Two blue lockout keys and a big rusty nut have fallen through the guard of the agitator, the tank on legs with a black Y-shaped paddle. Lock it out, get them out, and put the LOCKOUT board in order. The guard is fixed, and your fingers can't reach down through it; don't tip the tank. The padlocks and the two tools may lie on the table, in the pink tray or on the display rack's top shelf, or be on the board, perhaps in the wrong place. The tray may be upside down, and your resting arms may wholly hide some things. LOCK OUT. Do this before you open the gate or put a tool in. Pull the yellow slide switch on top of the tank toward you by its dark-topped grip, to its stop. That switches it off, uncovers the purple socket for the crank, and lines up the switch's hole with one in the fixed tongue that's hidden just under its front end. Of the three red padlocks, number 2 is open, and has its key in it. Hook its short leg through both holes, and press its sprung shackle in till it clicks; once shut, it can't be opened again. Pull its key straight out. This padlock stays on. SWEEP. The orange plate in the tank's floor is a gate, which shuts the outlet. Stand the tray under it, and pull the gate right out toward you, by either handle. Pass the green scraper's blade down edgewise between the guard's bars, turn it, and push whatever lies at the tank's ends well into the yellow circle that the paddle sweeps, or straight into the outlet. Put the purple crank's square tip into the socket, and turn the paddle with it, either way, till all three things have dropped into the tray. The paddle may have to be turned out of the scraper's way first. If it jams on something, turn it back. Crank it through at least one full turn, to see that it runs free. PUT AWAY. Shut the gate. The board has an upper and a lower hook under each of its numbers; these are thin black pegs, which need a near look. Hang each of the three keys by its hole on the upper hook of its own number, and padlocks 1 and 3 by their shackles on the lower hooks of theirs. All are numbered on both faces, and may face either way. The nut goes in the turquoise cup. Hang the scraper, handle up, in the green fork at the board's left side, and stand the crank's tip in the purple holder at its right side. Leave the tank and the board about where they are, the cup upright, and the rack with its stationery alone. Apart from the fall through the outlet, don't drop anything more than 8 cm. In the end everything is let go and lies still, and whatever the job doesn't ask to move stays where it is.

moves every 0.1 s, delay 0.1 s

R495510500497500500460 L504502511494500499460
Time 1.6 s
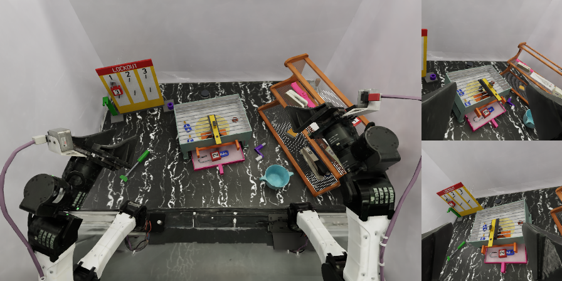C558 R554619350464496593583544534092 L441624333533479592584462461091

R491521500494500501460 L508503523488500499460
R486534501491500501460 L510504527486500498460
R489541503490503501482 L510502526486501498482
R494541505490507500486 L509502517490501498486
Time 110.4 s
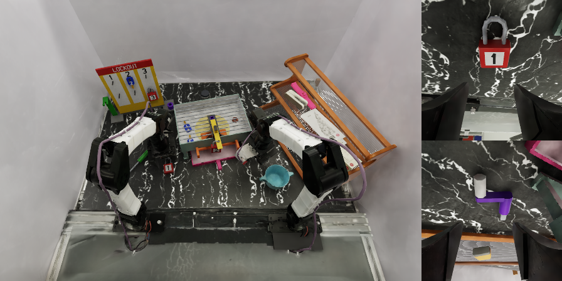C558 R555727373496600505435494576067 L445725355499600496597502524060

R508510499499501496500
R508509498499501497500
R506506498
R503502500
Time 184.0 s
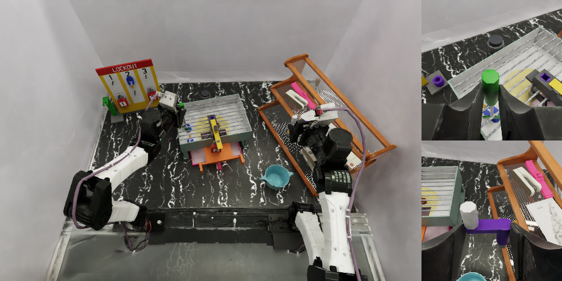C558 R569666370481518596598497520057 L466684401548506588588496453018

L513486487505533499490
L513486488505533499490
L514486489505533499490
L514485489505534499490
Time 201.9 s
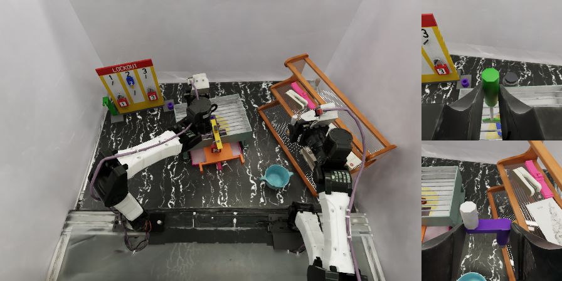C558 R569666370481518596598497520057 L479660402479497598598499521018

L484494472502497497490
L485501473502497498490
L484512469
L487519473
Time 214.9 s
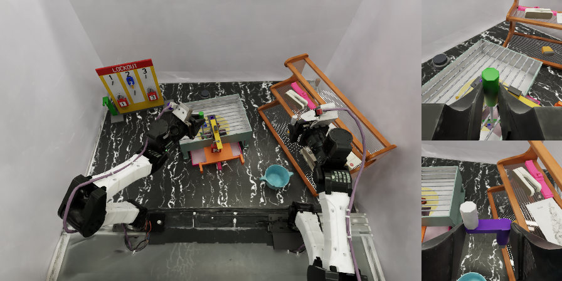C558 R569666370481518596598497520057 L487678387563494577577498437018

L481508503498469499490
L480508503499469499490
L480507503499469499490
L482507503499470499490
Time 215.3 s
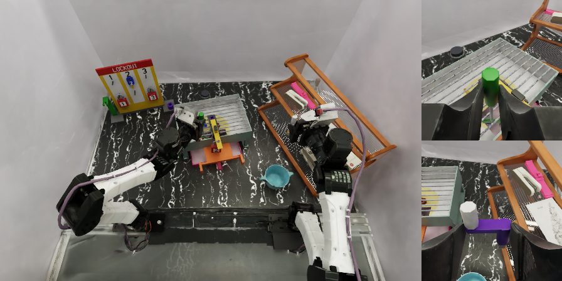C558 R569666370481518596598497520057 L486679385542495591591498458018

L483504503500470499490
L484499503501470498490
L485499503501470498490
L485499502501470498490
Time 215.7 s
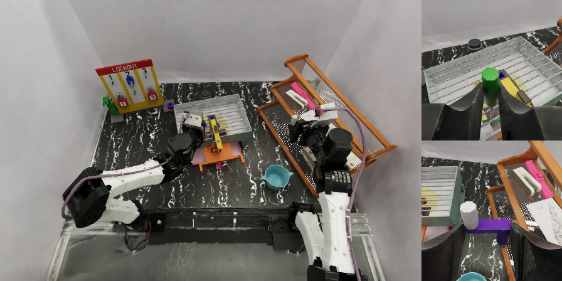C558 R569666370481518596598497520057 L485681384519496598598499481018

L486497501501470497490
L486494500502471496490
L486493499502470496490
L484495498501470496490
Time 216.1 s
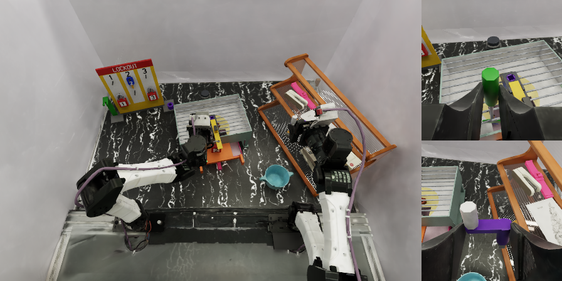C558 R569666370481518596598497520057 L484681384494495600600500506018

L488497498501479498490
L493498499500488498490
L497499500500496499490
L500498501
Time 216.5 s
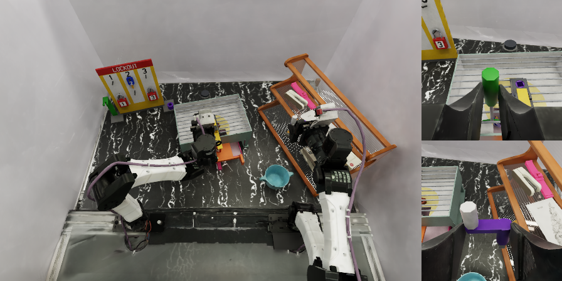C558 R569666370481518596598497520057 L483679383477495597597498522018

L501499501500501500490
hold
L501502501
L501502501
L501502501
L501502501
L500503501
L500503500
L500503500
L500503500
L500503500
L500503500
L500502500
L500502500
L500502500
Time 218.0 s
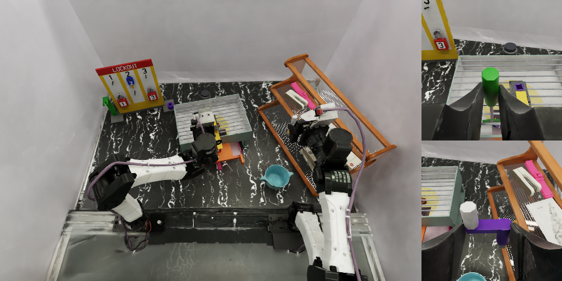C558 R569666370481518596598497520057 L483679383477495597597497523018

hold
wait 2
L499498500
L499495500
L499494500
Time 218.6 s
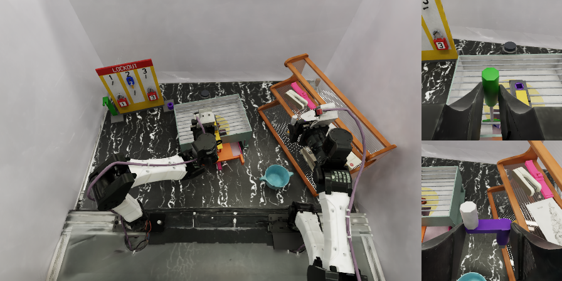C558 R569666370481518596598497520057 L483679384478495597598499522018

L499490500
L499486501
L499482501
L499478501501500497490
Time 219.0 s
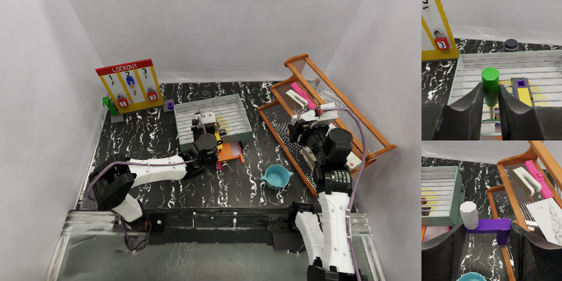C558 R569666370481518596598497520057 L483680383479496598598502522018

L499477500501500496490
L498476500502500496490
L498475499502500495490
L498476499502500495490
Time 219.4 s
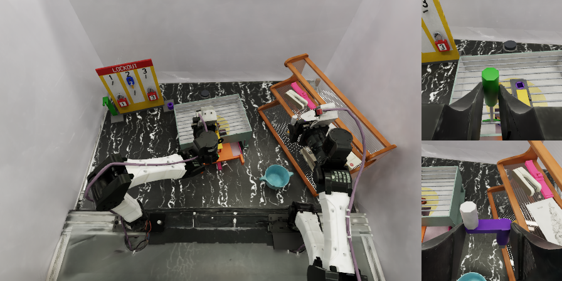C558 R569666370481518596598497520057 L483677384479497598598503521018

L498475500502499495490
L498474500503499495490
L497474500503499495490
L497477499503499495490
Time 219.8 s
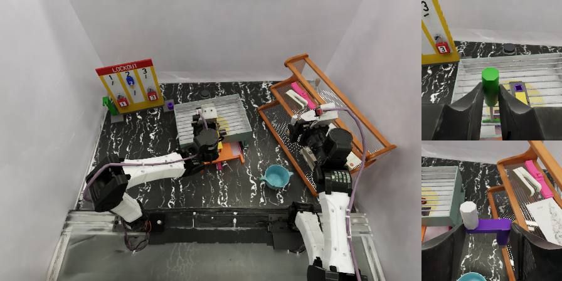C558 R569666370481518596598497520057 L484674384480497598598503521018

L496477499502499496490
L496475499502499496490
L496474499502499496490
L496474499503499495490
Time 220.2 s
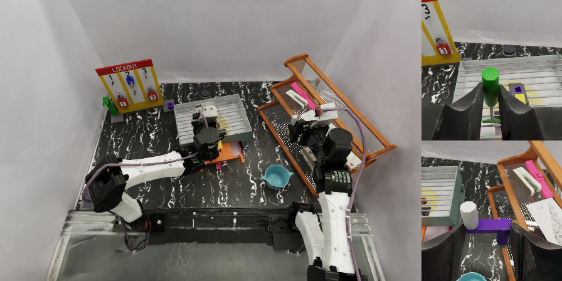C558 R569666370481518596598497520057 L484672384480497598598503521018

L496474499503499495490
L496474499503499495490
L496476499502499496490
L496478498502499496490
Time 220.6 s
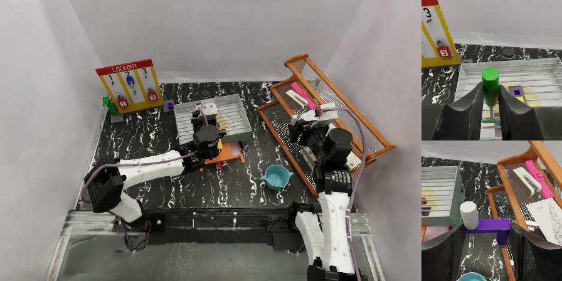C558 R569666370481518596598497520057 L484669384480497598598502521018

L496481498502499496490
L496484499502499496490
L496484499503499495490
L496484499503499495490
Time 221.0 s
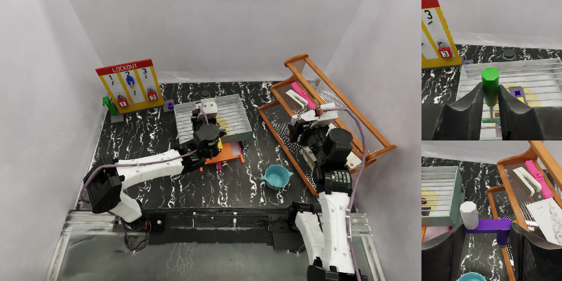C558 R569666370481518596598497520057 L484668384480497598598504521018

L496484499503499495490
L497487499502499495490
L498493500502499497490
hold
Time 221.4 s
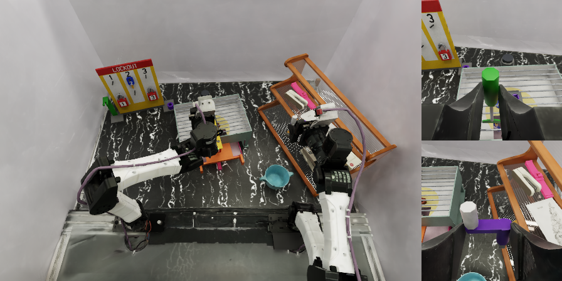C558 R569666370481518596598497520057 L483663383479495598598498521018

L500504500
L500505500
L500505500
L500506501
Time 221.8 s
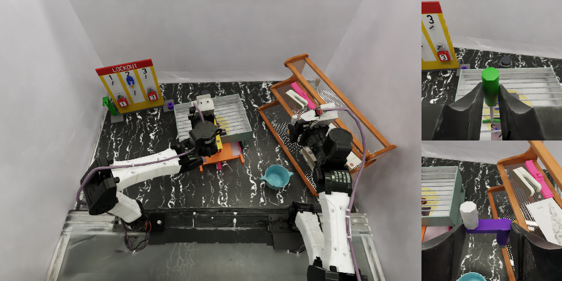C558 R569666370481518596598497520057 L483663383479495598598496521018

L500506501
L500507500
L500507500498500503490
L500507500498500503490
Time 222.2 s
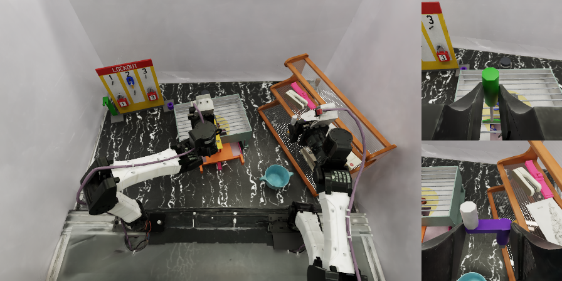C558 R569666370481518596598497520057 L483663383479495598598496521018

L500505501
L501505500
L501505500
L501504500
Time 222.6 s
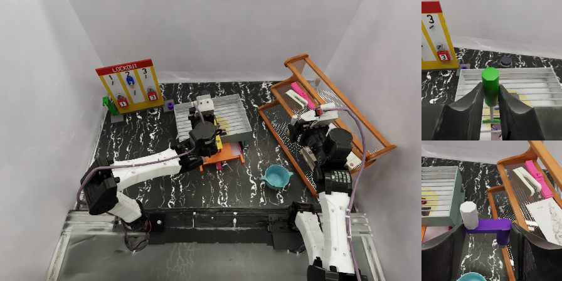C558 R569666370481518596598497520057 L483664383479495598598497521018

L500502500
hold
hold
hold
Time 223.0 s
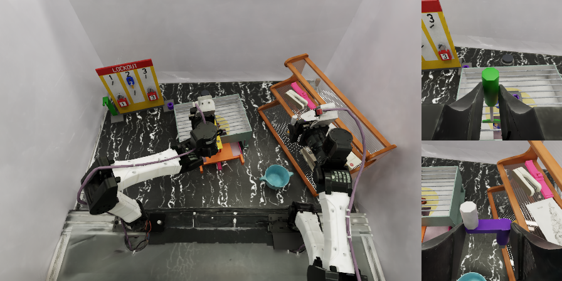C558 R569666370481518596598497520057 L483665383479496598598500521018

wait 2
L499489500
L497478500
L482478502
L468478504502499497490
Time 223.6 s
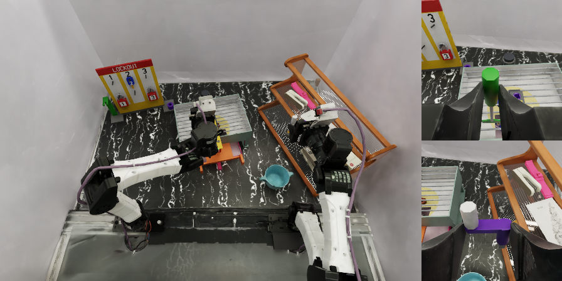C558 R569666370481518596598497520057 L483664383479497598598502521018

L454482506503499496490
L464486503503500496490
L468494503502502498490
L471499505501503499490
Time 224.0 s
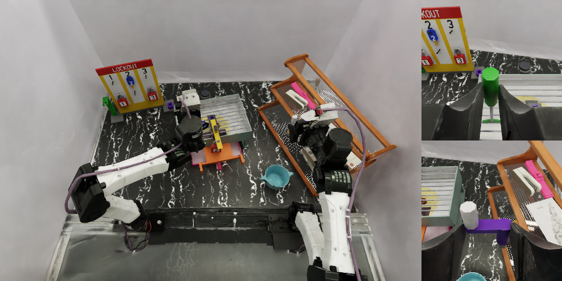C558 R569666370481518596598497520057 L469660385474495596596499526018

L464505506501503500490
L468501505
L469499505502503498490
L470499506502504498490
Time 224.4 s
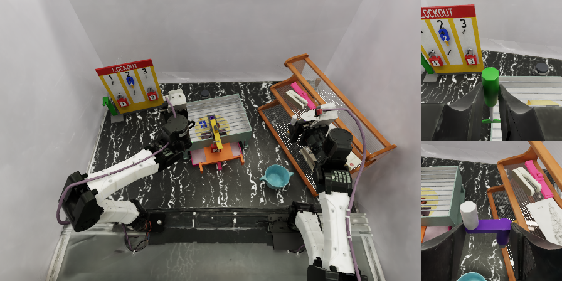C558 R569666370481518596598497520057 L458662387472496596596501528018

L464504507502504499490
L471502506502503498490
L473502505502504498490
L474502507503505498490
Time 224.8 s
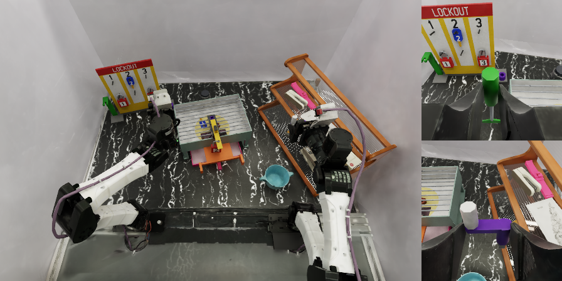C558 R569666370481518596598497520057 L446665389471496596596501529018

L467507508502505498490
L473504506503504498490
L476501507504505497490
L477501508504506497490
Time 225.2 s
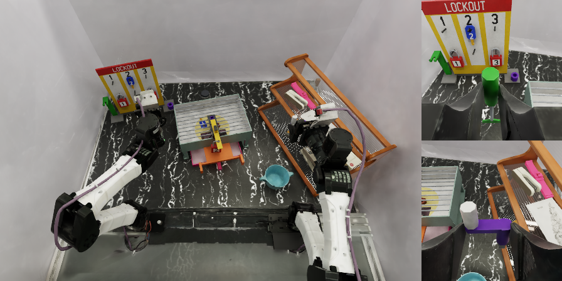C558 R569666370481518596598497520057 L434670391470498595595503530018

L470503510504505497490
L475498508505504497490
L479497508507505497490
L479495509508506497490
